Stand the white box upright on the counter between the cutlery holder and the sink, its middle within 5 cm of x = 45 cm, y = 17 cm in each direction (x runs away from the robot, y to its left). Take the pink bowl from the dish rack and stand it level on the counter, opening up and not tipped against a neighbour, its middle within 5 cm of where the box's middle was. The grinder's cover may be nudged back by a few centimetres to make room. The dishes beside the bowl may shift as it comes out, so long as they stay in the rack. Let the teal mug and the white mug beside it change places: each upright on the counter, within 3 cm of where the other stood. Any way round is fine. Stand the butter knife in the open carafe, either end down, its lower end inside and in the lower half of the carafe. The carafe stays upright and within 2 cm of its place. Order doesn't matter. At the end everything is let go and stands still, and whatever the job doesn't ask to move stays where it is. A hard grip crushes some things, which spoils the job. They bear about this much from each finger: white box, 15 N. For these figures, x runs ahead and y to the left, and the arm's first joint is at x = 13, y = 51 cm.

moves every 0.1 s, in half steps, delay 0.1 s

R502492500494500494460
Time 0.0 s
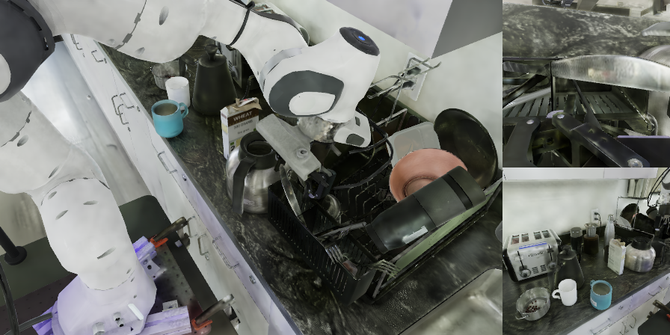C545 R522655387479598504443484580088e432543348

R504482500490500488460
R506468500480500478460
R508454502472500468471
R506446502468498462486
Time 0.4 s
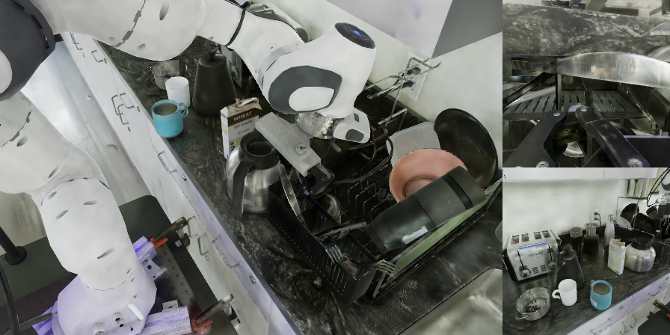C545 R523654386483598498441492581053e431543348

R502442500468498458500
R498448492468498456500
R498454486468500456500
R498460480468500456500
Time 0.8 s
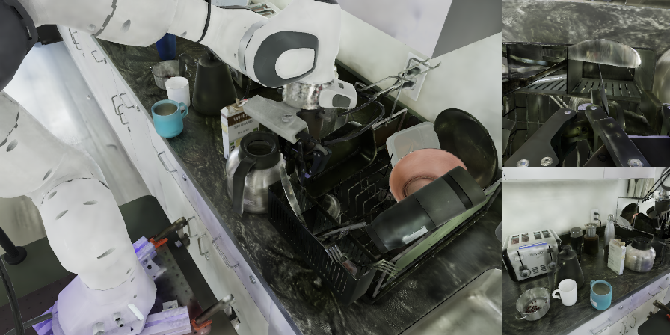C545 R525648387501598480441517579044e425543348

R500464478468500456500
R500466474468500456500
R498468472468498456500
R488474466476498464500
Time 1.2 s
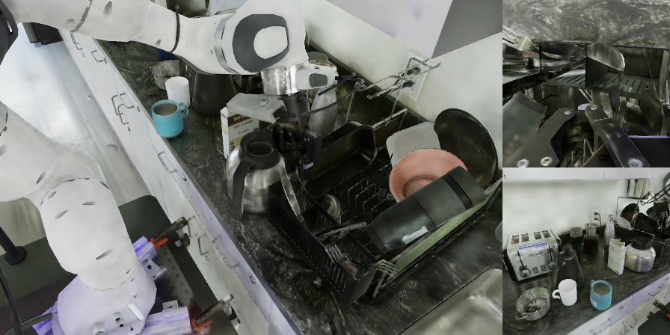C545 R526644386520591463445542573044e419544347

R476478458482498470500
R466482452490500480500
R464484450496500484500
R468484456498500488500
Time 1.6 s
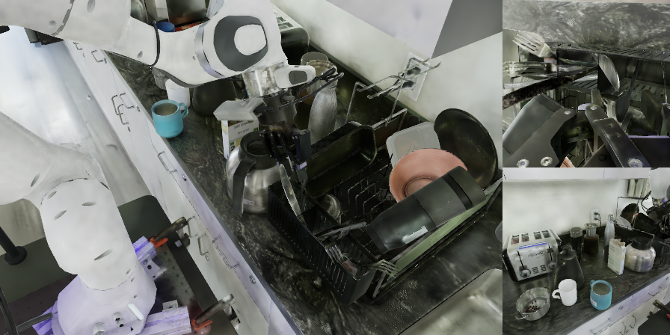C545 R523643382529584455450554567044e413545346

R474474470500500488500
R478464482500500490500
R484456494500500492500
R484452500498500494500
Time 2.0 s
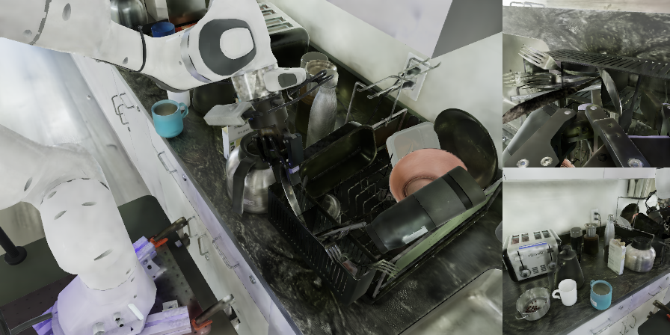C545 R520642379531583455451555568044e408546343

R484460500
R486468500
R488476500
R488480498
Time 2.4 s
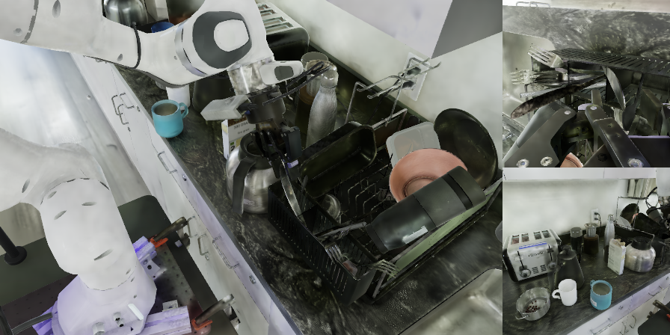C545 R519639380533582454452557567044e406547343

R488480498
R488482500
R490486500
R494492500
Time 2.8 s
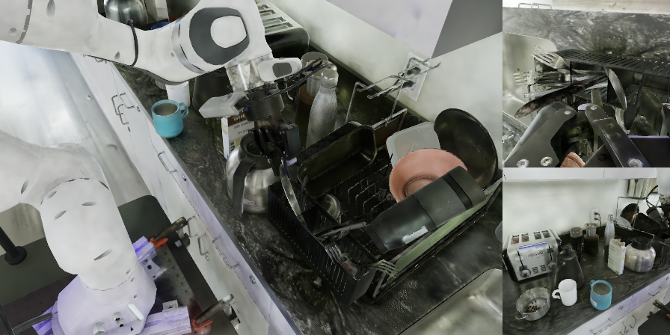C545 R518637379533582454453557567044e404548342

hold
R500506500
R500508500
R500508500
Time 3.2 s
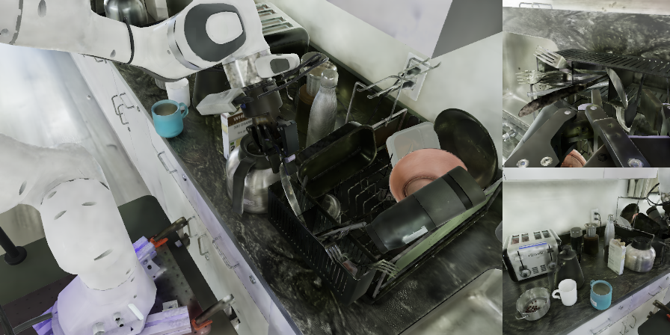C545 R518635379533582454453557567044e403548341

R500508500
R502506500
R502504500
R502504502
R504502502
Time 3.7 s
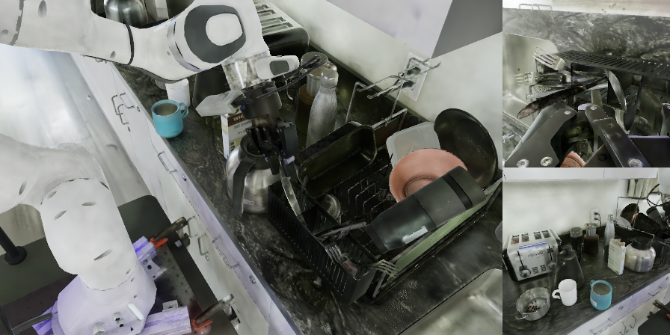C545 R517636379533582454452557567044e403548341

R504502502
R504500504502500500482
R502496504502500500482
R502494506502500500466
R502492508502500500480
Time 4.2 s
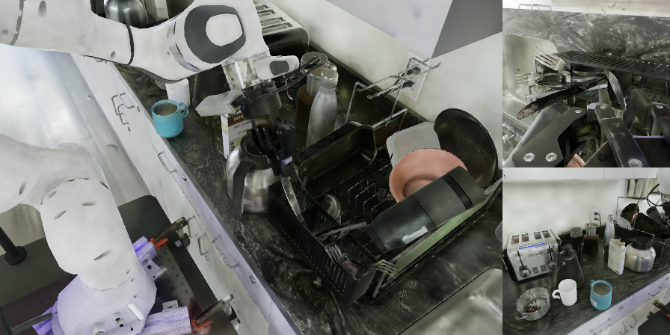C545 R517636379533582454452557567028e403548341

R502488508500500498474
R500486510500500498488
R500482510500500498491
R498480510
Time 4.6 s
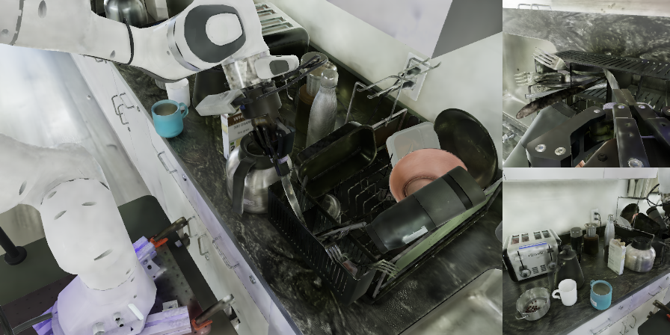C545 R517636380533582454452557567003e403548341

R498474512
R496468514
R492460516
R488452518
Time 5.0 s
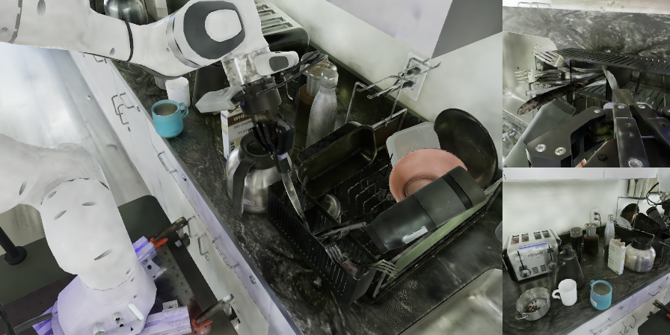C545 R517634381533583455453556568003e403548341

R488448520
R486444520
R486442520
R486440520
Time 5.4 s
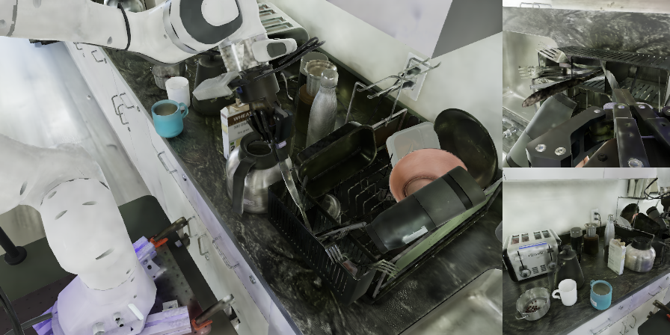C545 R516629384533583454453556568003e403548341

R484430524
R480422528
R478414530
R478412532
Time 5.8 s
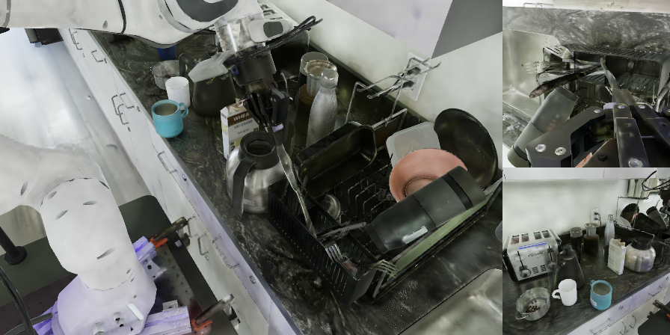C545 R514622388533582454453557567003e402548341

R478410532
R478412532
R480412536504500502497
R480410540506498506497
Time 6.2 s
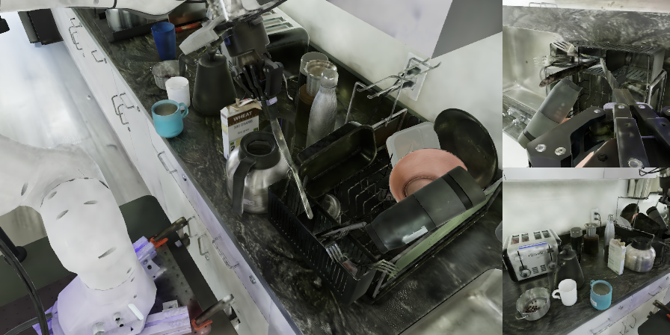C545 R511610393534582455453557567003e402548341

R486414548518496514497
R489418556526496522497
R497430558534494528497
R505438556538494532497
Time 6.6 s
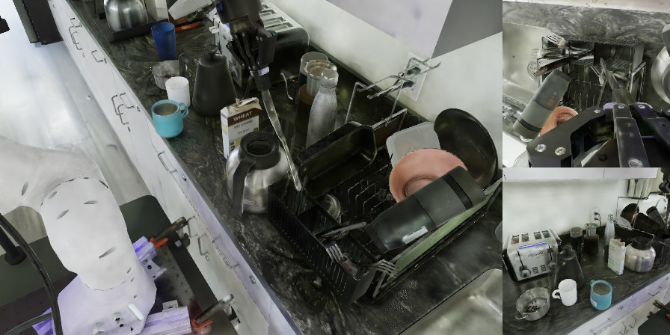C545 R507599400530588464447547571003e403548341

R511446556538494534497
R513450556538494534497
R513452558538492534497
R511454560538492534497
